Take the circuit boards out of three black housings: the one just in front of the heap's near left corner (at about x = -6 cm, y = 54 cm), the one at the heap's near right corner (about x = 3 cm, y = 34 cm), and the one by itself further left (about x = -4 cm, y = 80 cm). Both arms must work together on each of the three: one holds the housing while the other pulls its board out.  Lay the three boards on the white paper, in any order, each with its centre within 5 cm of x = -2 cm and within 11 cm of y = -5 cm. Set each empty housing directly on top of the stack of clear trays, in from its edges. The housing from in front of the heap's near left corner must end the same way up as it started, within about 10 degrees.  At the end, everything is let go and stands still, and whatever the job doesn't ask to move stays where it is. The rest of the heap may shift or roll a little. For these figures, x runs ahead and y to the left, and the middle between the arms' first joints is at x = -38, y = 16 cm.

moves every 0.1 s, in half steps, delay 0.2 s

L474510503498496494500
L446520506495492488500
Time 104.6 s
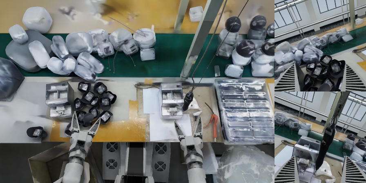C567 R566757319505535593594467508119e536722157 L435757324503536593595529486119e377696185

L432524505493490484500
L432524505493490484500e542508444
L432524505495490484500e546522446
L424522509495488484500
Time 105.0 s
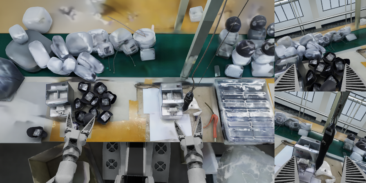C567 R566757319505535593594467508119e536722157 L426761325503539592597521489119e380694180

L426520509495490484500
L432520509495490486500e527524479
L432520505495490486500e531532479
L430520505495490484500
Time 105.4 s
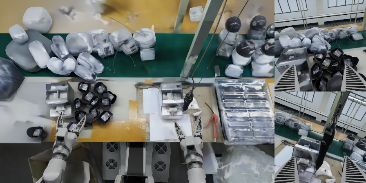C567 R566757319505535593594467508119e536722157 L412766326501543590599509494119e386697173

L430520501495490484500
L432520497495490484500
L434520491495490484500e520518489
L433520487495492486500e520520489
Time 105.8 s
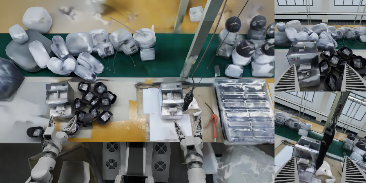C567 R566757319505535593594467508119e536722157 L398770327500546589600498501119e390701170

L433516483497492486500
L435516481497492488500
L435516477498494490500
L437514473500494490500
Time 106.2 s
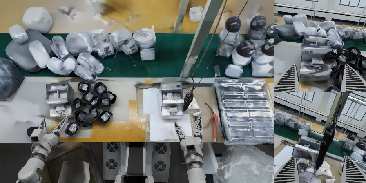C567 R566757319505535593594467508119e536722157 L385774324500548587599488506119e393703168

L437512469500492490500e518508489
L438512467500492490500e518510489
L440512467499494488500
L440510465497494488500
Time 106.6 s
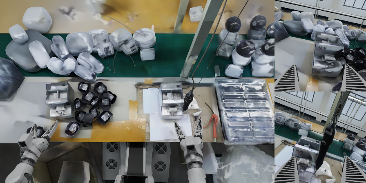C567 R566757319505535593594467508119e536722157 L372777318500549587598481511119e394702167

L440510463498494490500
L442514463498494490500e504504498
L440514463498494490500e502508502
L440510467499494488500
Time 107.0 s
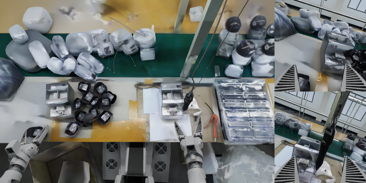C567 R566757319505535593594467508119e536722157 L360779311500550587595474515119e395702166

L440510467499494488500
L442510467500494490500
L449508470500494492500
L455506476500496492500
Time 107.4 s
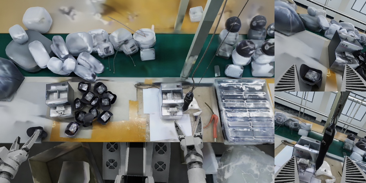C567 R566757319505535593594467508119e536722157 L348782303500551586592467519119e394702167

L463504482500496492500
L480502491
L486500493
L484500493500498496500
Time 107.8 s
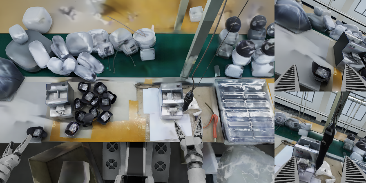C567 R566757319505535593594467508119e536722157 L340783298500552586590463522119e392701168

L482500493
L486500495
L488498497
L490498496500500498500
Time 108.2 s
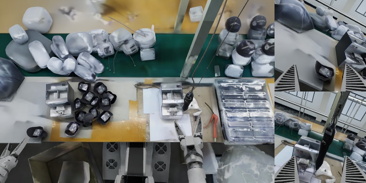C567 R566757319505535593594467508119e536722157 L337784296500552585589461524119e391701169

L490498498
L492500498e500510502
L492498498502498498500e502510502
L492500496
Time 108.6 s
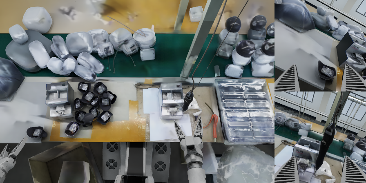C567 R566757319505535593594467508119e536722157 L335784295501552585589460524119e390701170

L496498498
hold
L500496502
L500498502
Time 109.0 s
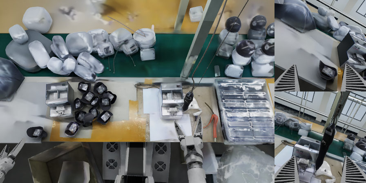C567 R566757319505535593594467508119e536722157 L334784294500552585588460524119e390702171

L500496502
L500498502
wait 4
L503522520498506500460
L506542540496512500460
L504548552496516502460
L504546554496516504460
L500526534498508502466
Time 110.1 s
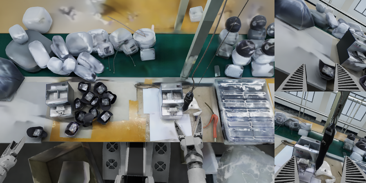C567 R566757319505535593594467508119e536722157 L335790298505553585589459520070e387704175

L499520530500506502490
L503530530498508502500
L504528534498508502500
L499514522498506502500
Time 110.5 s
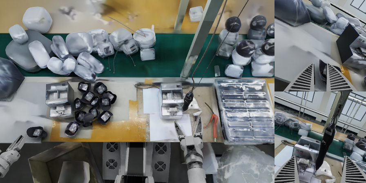C567 R566757319505535593594467508119e536722157 L336797305510554583590460515030e381707184

L499510518
L503514518
L503514518
L499512514
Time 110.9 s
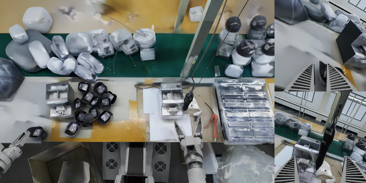C567 R566757319505535593594467508119e536722157 L336801310513555583591460512030e379709189

L499510512
L498508510
L498508508
L498510506
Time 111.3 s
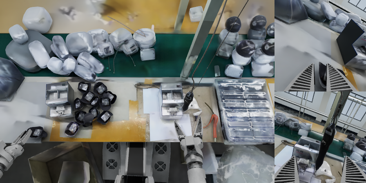C567 R566757319505535593594467508119e536722157 L337802313513555583591460512030e378711191

L498510506
L498508506
L498506504
L498504500
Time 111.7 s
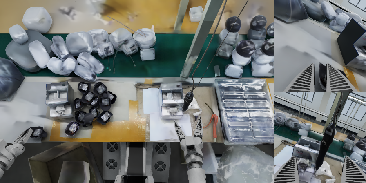C567 R566757319505535593594467508119e536722157 L337804314513555583591460512030e378711193

hold
L498504498
L498504498
hold
hold
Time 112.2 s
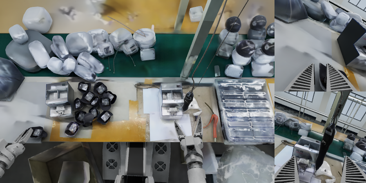C567 R566757319505535593594467508119e536722157 L337804315513555583591461512030e378712193

hold
L500500500500500500470
L500500500500500500470
L500500500500500500491
hold
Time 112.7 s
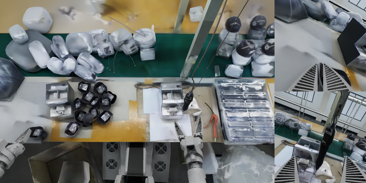C567 R566757319505535593594467508119e536722157 L337804314513555582591461512007e378712193

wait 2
L506478490
L509454480
L513448471
L515454467
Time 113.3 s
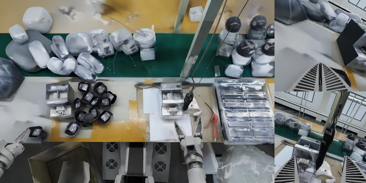C567 R566757319505535593594467508119e536722157 L337801314512555583592462512004e378710191

L511476477
L505496488
L502500496
hold
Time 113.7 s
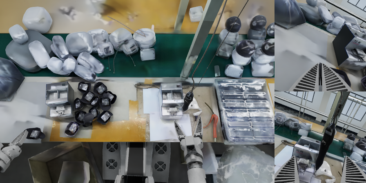C567 R566757319505535593594467508119e536722157 L339793310512555582592462512004e380705185

hold
hold
hold
hold
hold
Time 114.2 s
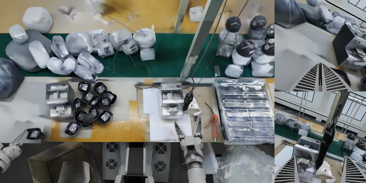C567 R566757319505535593594467508119e536722157 L339793310513555582591461512004e380705184

R500500500500500500460 L530492497504504504497
R500500500500500500460 L558486491508510506497
R500500500500500500460 L567486487508512508497
R500500500500500500471 L569488487508510508497
R500500500500500500481 L569488487508510508497
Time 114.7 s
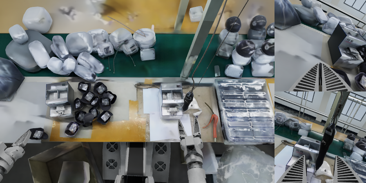C567 R566757319505535593594467508069e536722157 L346791309515552584593463507004e383705180

L567488487508512508497
L567486487508512508497
L570484489508512508497
L572486489508512508497
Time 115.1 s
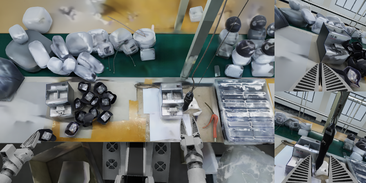C567 R566757319505535593594467508044e536722157 L361788307519548586595468497004e389705173

L572486489510512508497
L572488491510512508497
L570488493508510508497
L572488495508510508497
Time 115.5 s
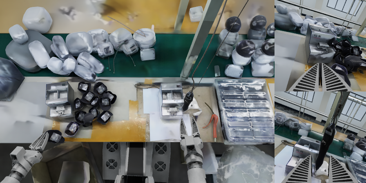C567 R566757319505535593594467508044e536722157 L375785305524543587595473487004e394705168

L570490495510512508497
L570490499508510506497
L570490501506506506497e535510480
L570492501504506506497e537512480
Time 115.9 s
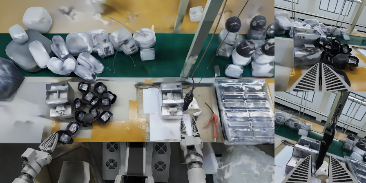C567 R566757319505535593594467508044e536722157 L390782305528539588595479479004e399705164

L570494503504504506497
L570496507506504506497
L570496507506506504497
L568496509504506504497
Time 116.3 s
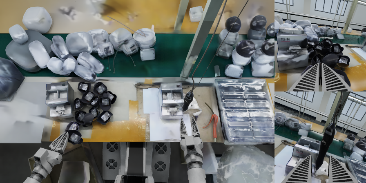C567 R566757319505535593594467508044e536722157 L404781305530538588595483474004e405707161

L570496509504506506497
L570496509506506506497e532518493
L570496509506504506497e534520492
L571494513506504504497
